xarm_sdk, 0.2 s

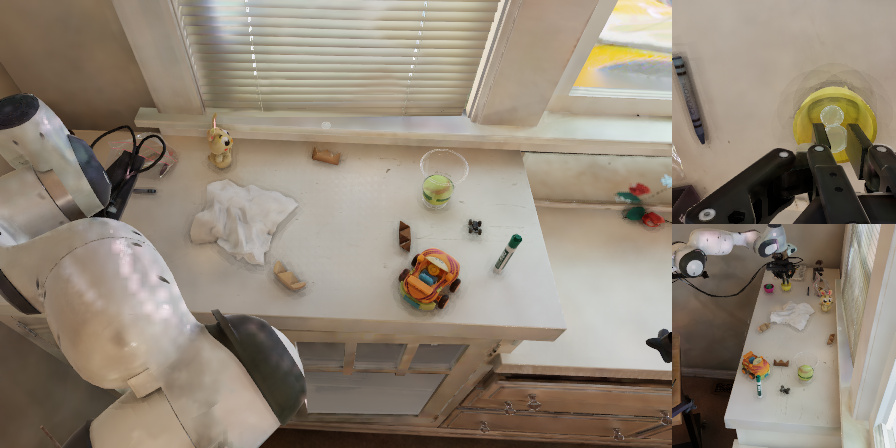R 762 286 51, 19 7 -98, -89 44 -14, 19. Camera 147 5 775, 55 -18 -82, -30 -95 0
arm.set_servo_cartesian([762.2, 286.2, 51.4, -171.8, 8.4, -115.2])
arm.set_gripper_position(186)

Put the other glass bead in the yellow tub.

arm.set_servo_cartesian([762.6, 284.1, 50.3, -171.7, 8.4, -115.1])
arm.set_gripper_position(4)
